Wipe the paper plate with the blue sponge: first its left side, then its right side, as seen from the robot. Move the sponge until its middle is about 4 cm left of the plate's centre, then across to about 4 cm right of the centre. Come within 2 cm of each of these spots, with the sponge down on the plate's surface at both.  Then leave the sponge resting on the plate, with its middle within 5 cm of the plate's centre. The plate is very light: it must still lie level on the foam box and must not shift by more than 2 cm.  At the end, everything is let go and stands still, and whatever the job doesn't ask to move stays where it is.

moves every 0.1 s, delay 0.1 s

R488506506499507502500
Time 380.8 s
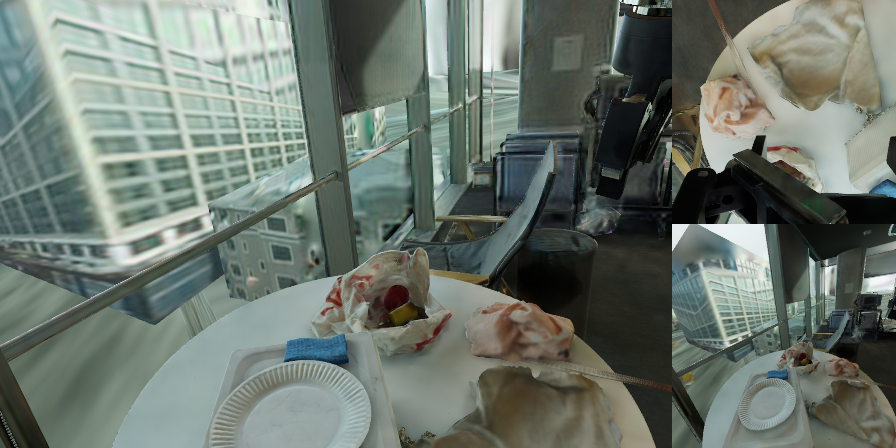C519 R572536353502597526425519437084e637461238

R477512512498515504500
R465518517497521506500
R459520522497525506500
R457521525496526506500
R457521527496527505500
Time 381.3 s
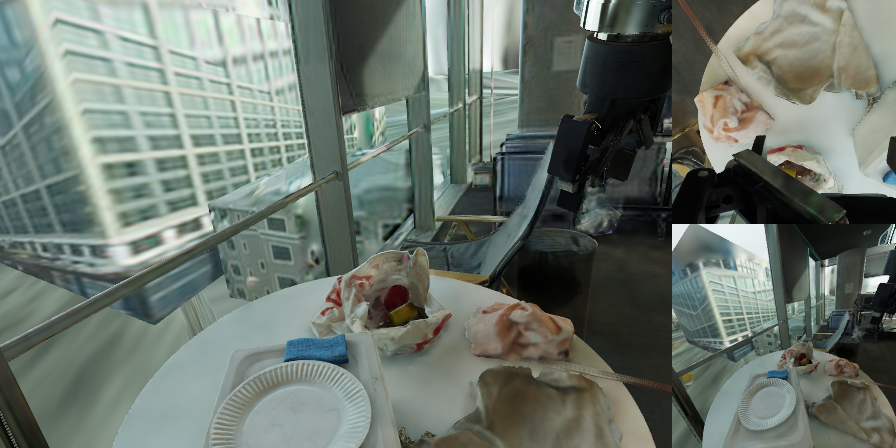C519 R564541356501597524413513452084e632456244

R457521528495527505500
R457521528495527505500
R456521528496528506500
R456522527496528506500
R456522526496528506500
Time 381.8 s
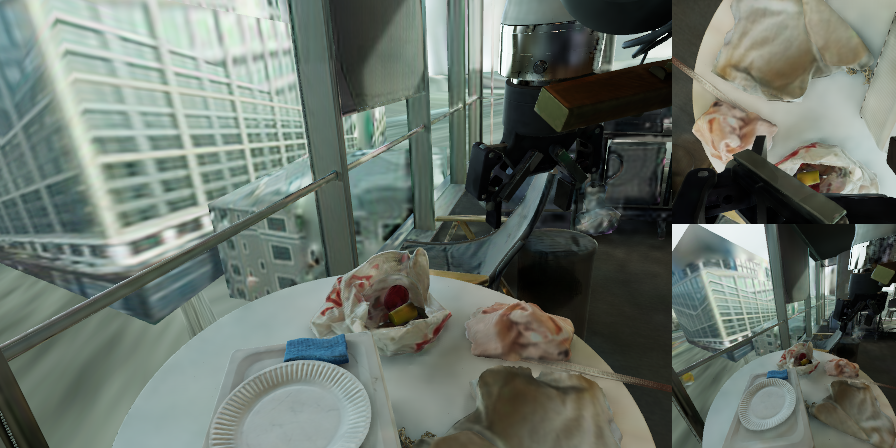C519 R549549363502598520402505483084e617447260

R456523526495527505500
R455523526495527505500
R455523526495528505500
R455524526496528505500
R455524527496528505500
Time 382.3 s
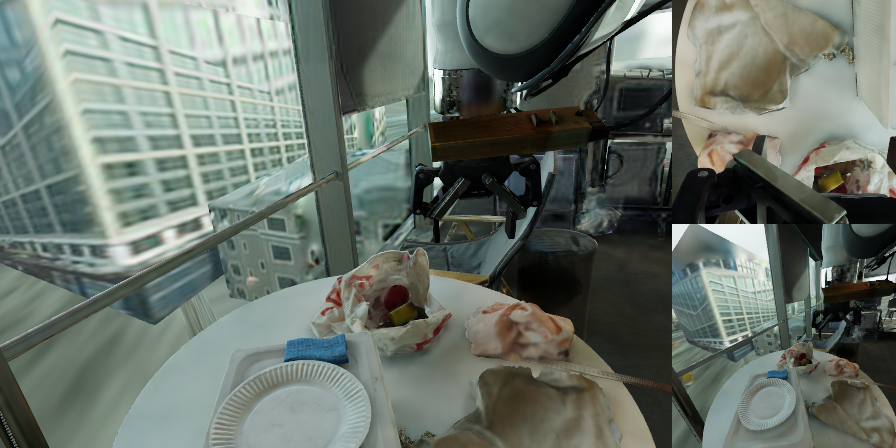C519 R534557370502599514402499520084e604445279

R456524527497527504500
R457525528497527503500
R457525528497527503500
R457526528496527503500
R457526527496527503500
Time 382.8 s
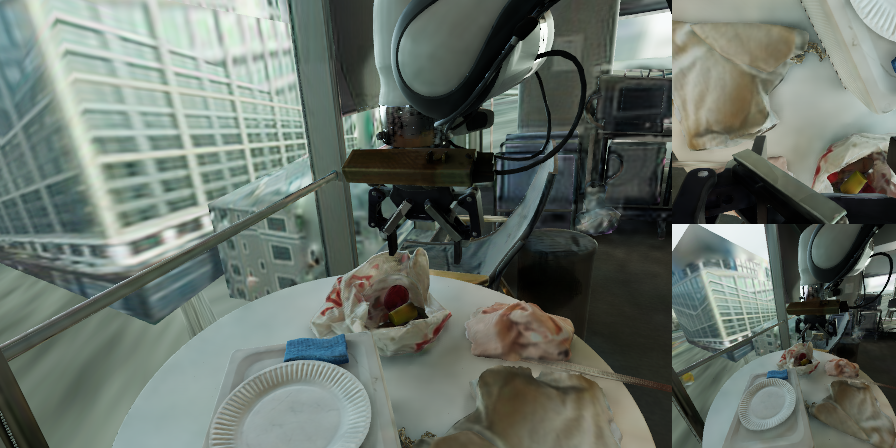C519 R521565377501600510412496548084e596447295

R457527526496528503500
R457528525496528502500
R457528523496527501500
R458529523496527500500
R461529523496527499500
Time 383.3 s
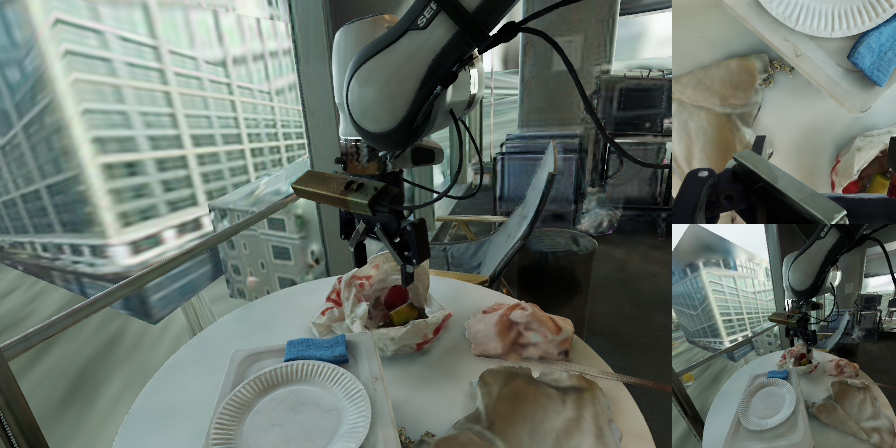C519 R506575384499600505434495575084e587455312

R463529523496527499500
R467528522496525498500
R475522518496520498500
R479520516497513498500
R483517514498508498500
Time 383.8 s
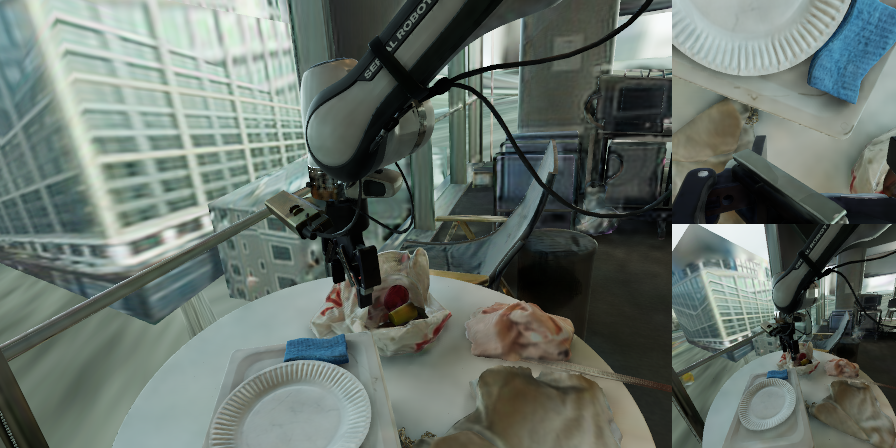C519 R494584390498600501458498591084e578465323

R485514511499505497500
R488512509499504497500
R490510508500503497500
R493509507500502497500
R495508507500502497500
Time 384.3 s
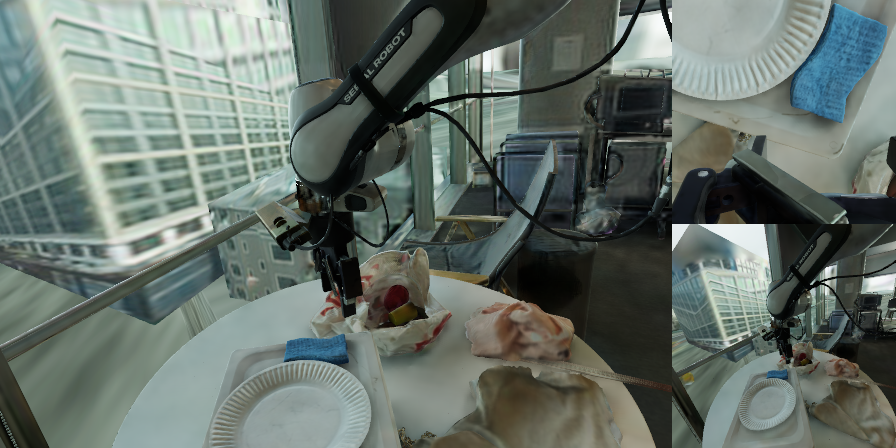C519 R488589393498600500463499593084e574471327

R495508506500502497500
R495508506500502497500
R497506505500502497500
R499504504500501497500
R501502504500501497500
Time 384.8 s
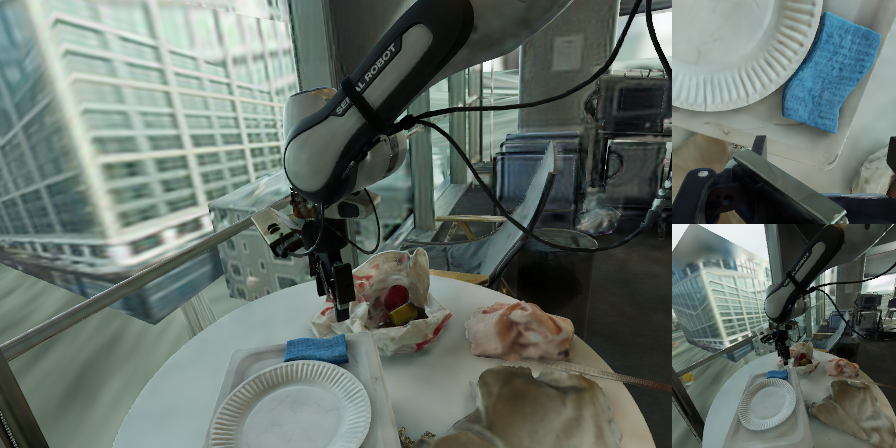C519 R485592394497600500463499593084e572474329

R502501503500501497500
R502501503500501497500
R503501502500501497500
R502501502
hold
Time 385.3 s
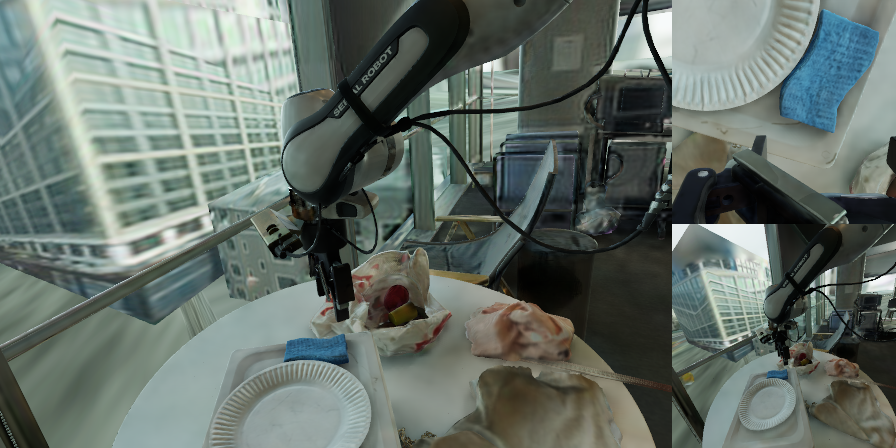C519 R486592395499600500464500593084e571474329

hold
hold
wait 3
R499510498
R497519497
R497519497500501500500
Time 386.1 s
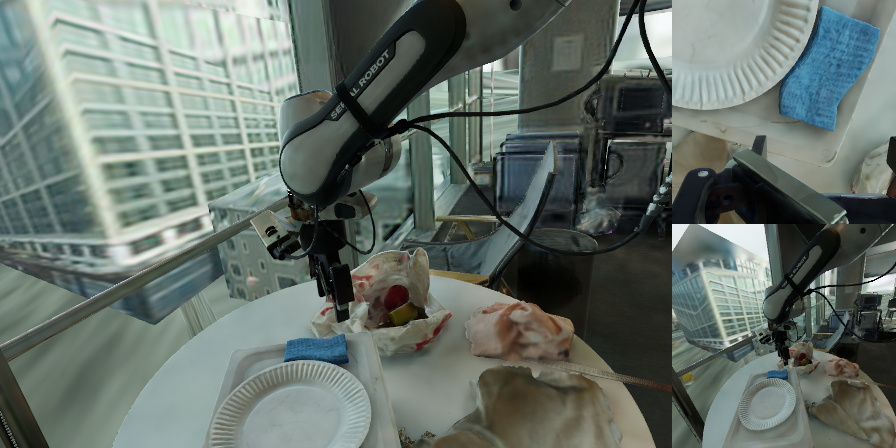C519 R486593395500600500464500593084e570475329

R495522498500501500495
R494521501501501501495
R493519502
R493517503502501503500
R494513503502501503500
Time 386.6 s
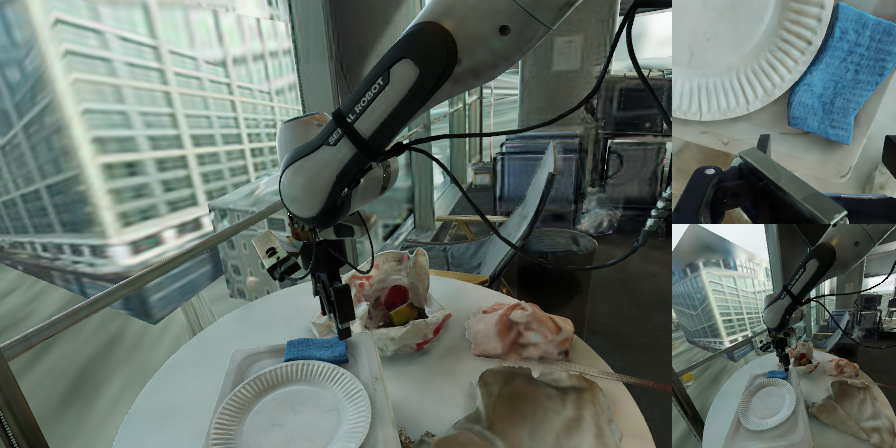C519 R486600393503600498465503594079e568479331

R494510503502501503500
R495509503502500503500
R495510503502500503500
R495511503
R495510503
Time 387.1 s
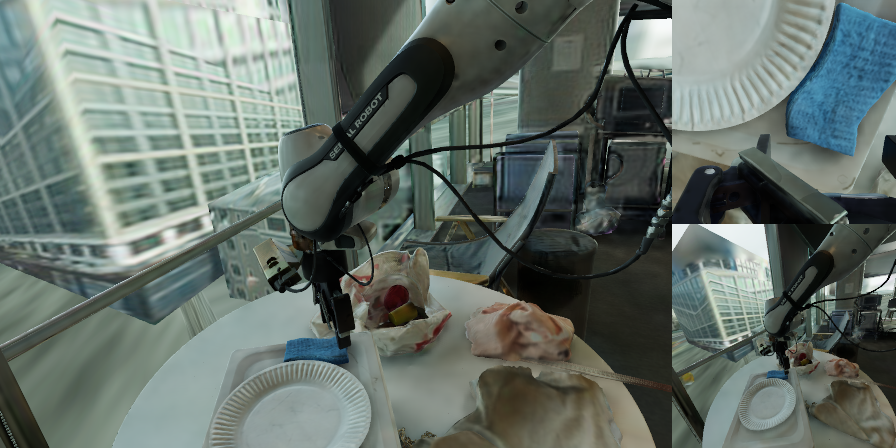C519 R486604393502600499466502594079e567480331

R495507503
R495504503
R495502503
R495501503
R497501502
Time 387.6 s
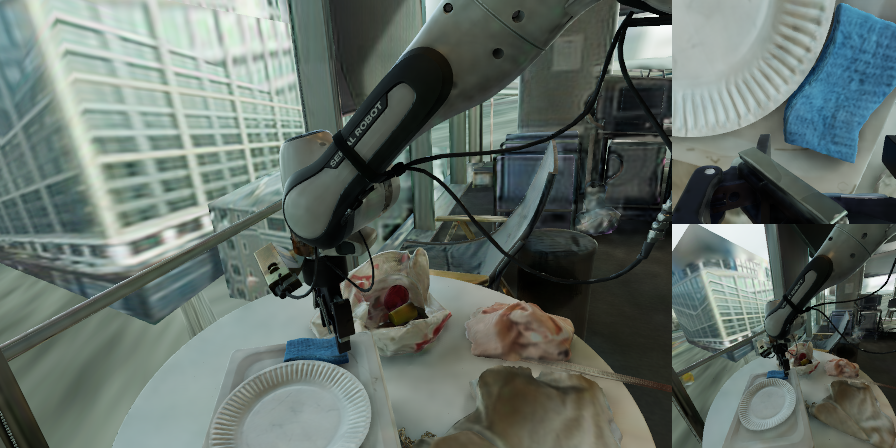C519 R485606394501600499466501594079e567481332

R499502501
R500501499
R501501499
R502500498
R502500498
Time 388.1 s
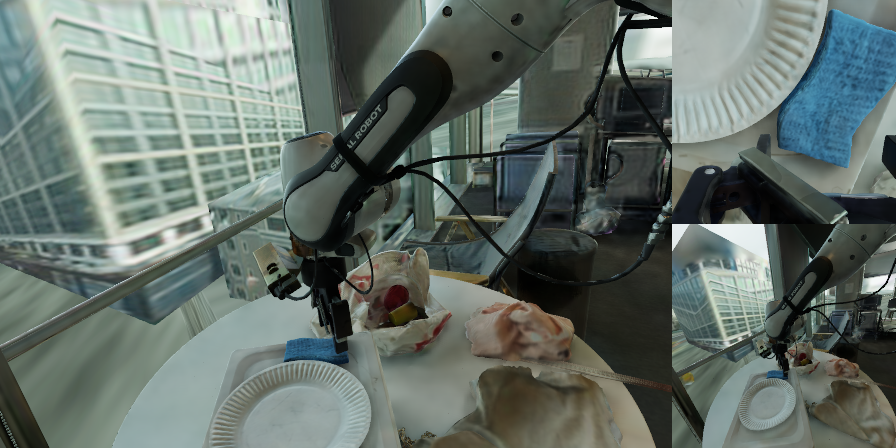C519 R484607394500600500466500594079e567482332

R502500498
R502499499
R501499499
R501498500
R501498500
R501503499
R502507499
R502510499
R501510500
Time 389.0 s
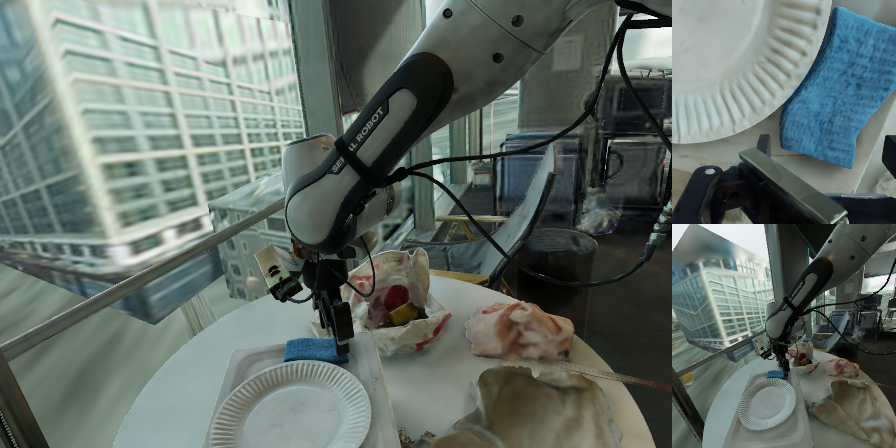C519 R485608394500600500466500594079e567482332

R500511500
R498512501
R498513501
R497513501
R497510501500500500460
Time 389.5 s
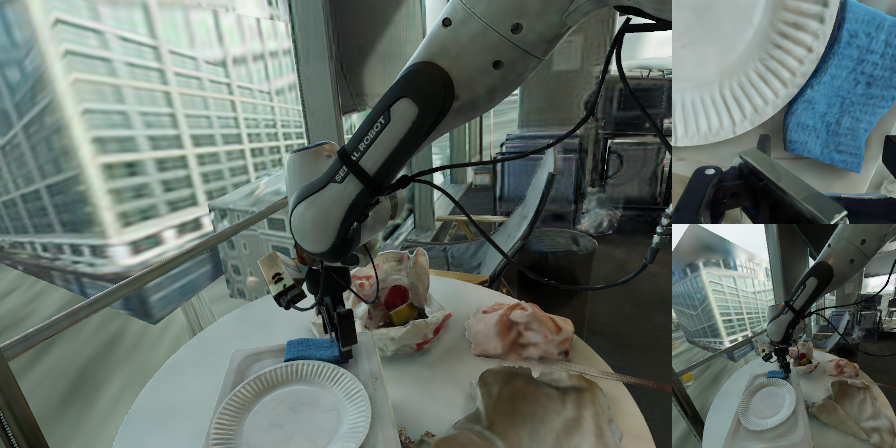C519 R486610394500600500466500594079e566483332

R497507501500500500460
R497505502500500500460
R497503502500500500460
R497503502500500500460
R497503502500500500460
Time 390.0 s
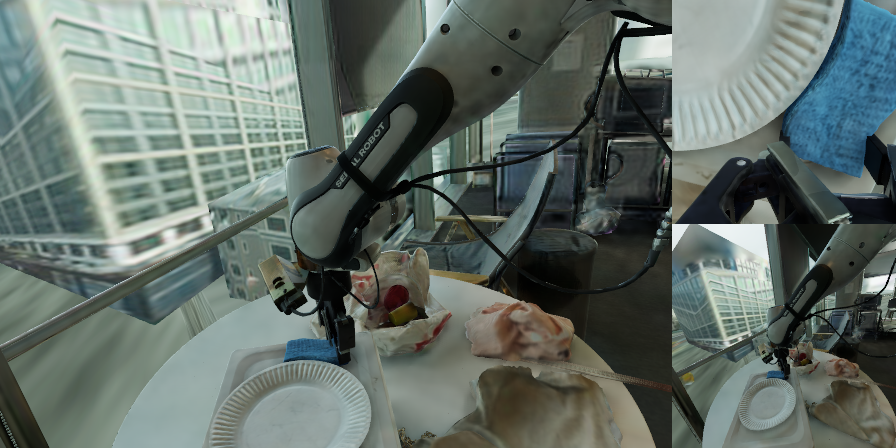C519 R486612393500600500466500594051e566483333

R497503502500500500460
R497503502500500500460
R497503502
R497502502
R498502502
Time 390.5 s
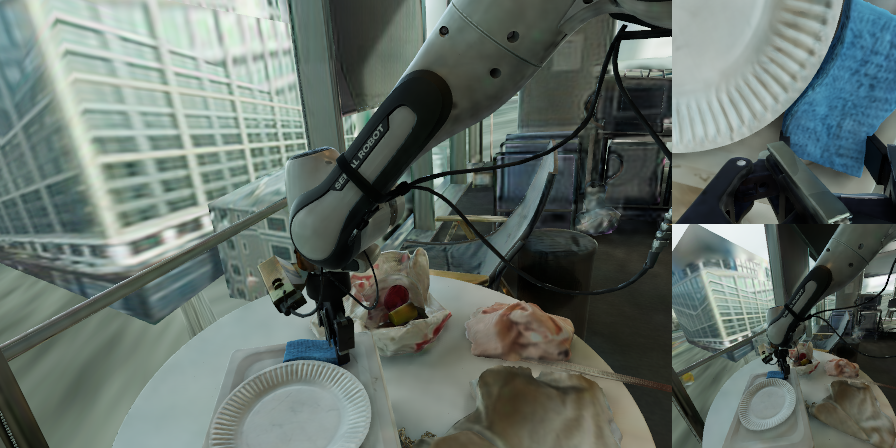C519 R485612394500600500466500594051e566484333

hold
hold
hold
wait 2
R502498503499506499490
R503496506499512499490
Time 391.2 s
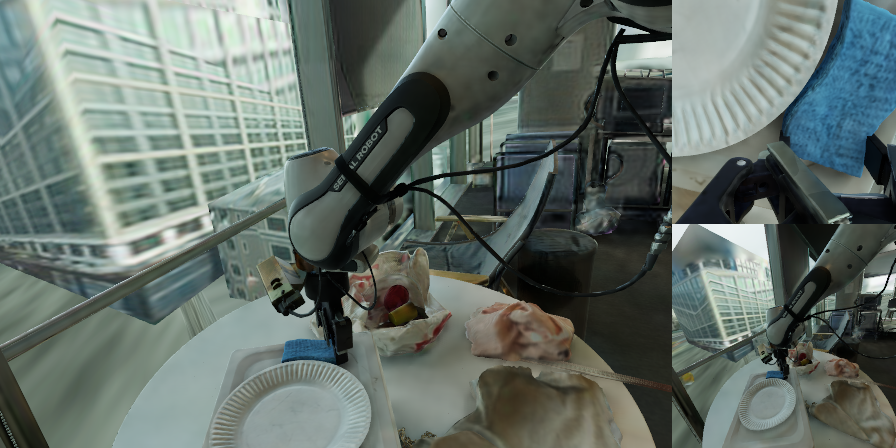C519 R485612394500600501466499594051e565484333

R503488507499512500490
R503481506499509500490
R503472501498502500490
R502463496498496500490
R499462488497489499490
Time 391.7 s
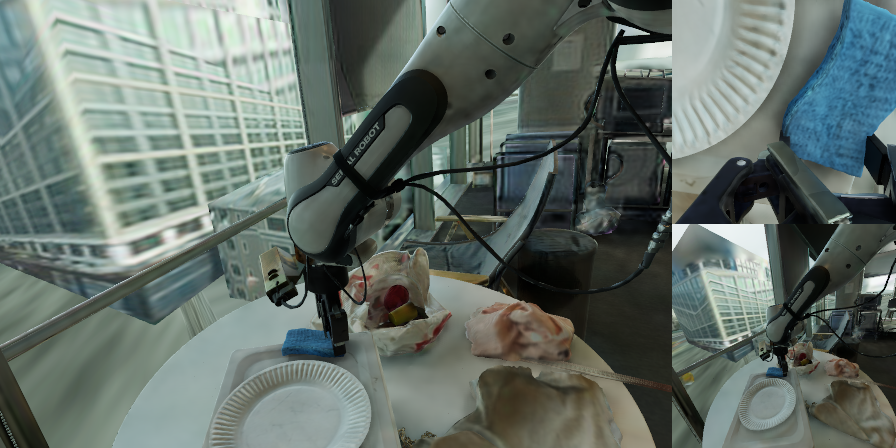C519 R484610398500600502475498597051e565484333

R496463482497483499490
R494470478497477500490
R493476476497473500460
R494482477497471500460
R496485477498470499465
